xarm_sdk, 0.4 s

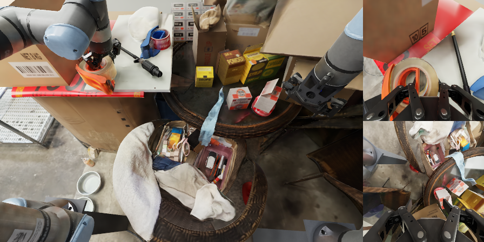R 384 -330 275, 14 -13 -98, 70 71 1, 87. L 542 360 280, 20 31 -93, 77 -64 -4, 56. Camera 35 6 739, 51 7 -86, 8 -100 -3
right.set_servo_cartesian([383.7, -330.0, 275.1, 179.7, 11.2, 135.1])
right.set_gripper_position(843)
left.set_servo_cartesian([542.1, 360.4, 279.8, -177.2, -21.6, 49.3])
left.set_gripper_position(539)

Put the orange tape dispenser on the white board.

right.set_servo_cartesian([383.8, -329.8, 275.2, 179.7, 11.2, 135.1])
right.set_gripper_position(850)
left.set_servo_cartesian([542.2, 360.4, 275.2, -177.3, -21.7, 49.3])
left.set_gripper_position(144)
